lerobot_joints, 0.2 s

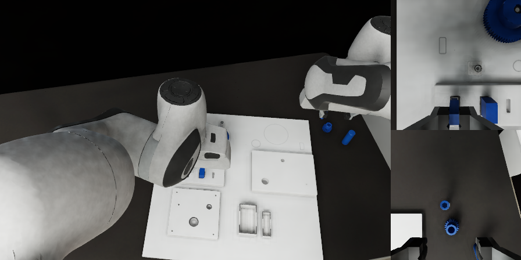R joints -12 18 -6 -120 3 139 41, 558 -422 68, 1 0 -100, -27 -96 0, 47. L joints -15 20 -15 -123 7 142 26, 494 -33 44, -1 0 -100, -27 -96 0, 8. Camera 143 7 765, 53 -9 -85, -18 -98 0
{"right_j1.pos": -11.6, "right_j2.pos": 18.2, "right_j3.pos": -6.0, "right_j4.pos": -120.3, "right_j5.pos": 2.6, "right_j6.pos": 139.3, "right_j7.pos": 41.5, "right_grip.pos": 60, "left_j1.pos": -15.4, "left_j2.pos": 19.6, "left_j3.pos": -14.5, "left_j4.pos": -123.1, "left_j5.pos": 7.2, "left_j6.pos": 141.9, "left_j7.pos": 25.9, "left_grip.pos": 11}

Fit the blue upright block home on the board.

{"right_j1.pos": -11.8, "right_j2.pos": 18.2, "right_j3.pos": -5.6, "right_j4.pos": -120.0, "right_j5.pos": 2.6, "right_j6.pos": 138.2, "right_j7.pos": 41.5, "right_grip.pos": 59, "left_j1.pos": -15.3, "left_j2.pos": 19.2, "left_j3.pos": -14.7, "left_j4.pos": -123.4, "left_j5.pos": 7.1, "left_j6.pos": 141.8, "left_j7.pos": 25.9, "left_grip.pos": 0}
